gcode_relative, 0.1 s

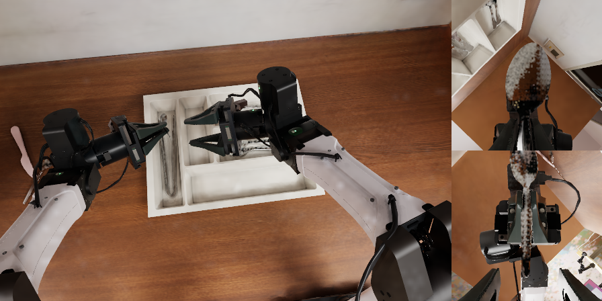R 389 43 221, 7 97 -22, -69 -11 -72, 43. L 423 111 181, 41 -88 -25, 68 11 72, 10. Camera 162 9 756, 32 -5 -95, -11 -99 1

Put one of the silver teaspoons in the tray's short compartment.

T1 G91 G1 X0.7 Y5.2 Z-0.5 A0.0 B0.0 C0.0 S43.7
T2 G91 G1 X0.0 Y0.0 Z0.0 A0.0 B0.0 C0.0 S0.0
